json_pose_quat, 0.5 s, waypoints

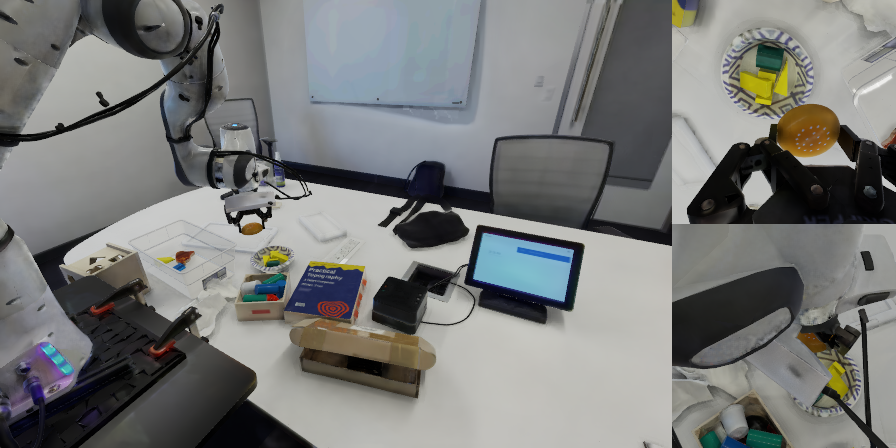R 586 95 149, 15 16 -98, -74 68 0, 70. Camera -65 -626 639, 76 46 -46, 51 -86 -3
{"arm": {"position": [0.586, 0.095, 0.149], "rotation": [0.101, -0.399, 0.910, 0.043], "gripper": 0.070}}

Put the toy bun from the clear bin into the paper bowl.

{"arm": {"position": [0.614, 0.051, 0.108], "rotation": [0.094, -0.399, 0.911, 0.045], "gripper": 0.030}}
